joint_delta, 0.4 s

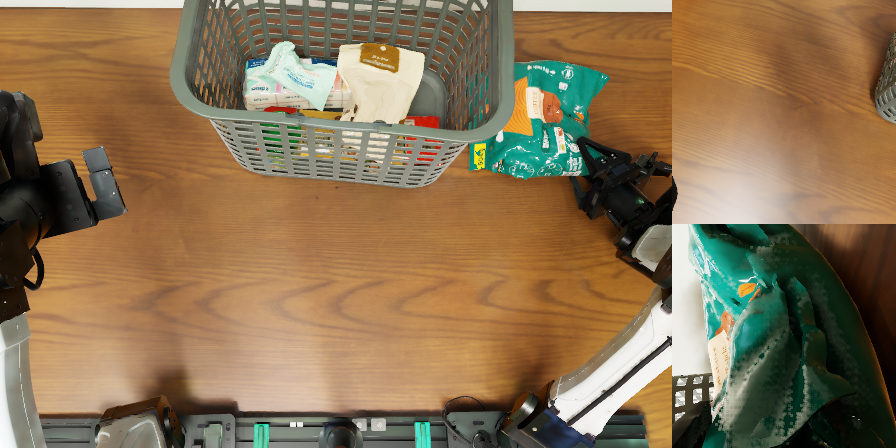R joints -38 129 54 42 -61 63, 436 -403 43, 85 45 -27, -25 -10 -96, 64. L joints 12 66 87 -73 0 -1, 262 313 340, 60 17 -78, 25 -97 -1, 107. Camera 19 32 902, 33 -3 -94, -1 -100 3

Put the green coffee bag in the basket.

R500420500420503500460 L507496500500513513501
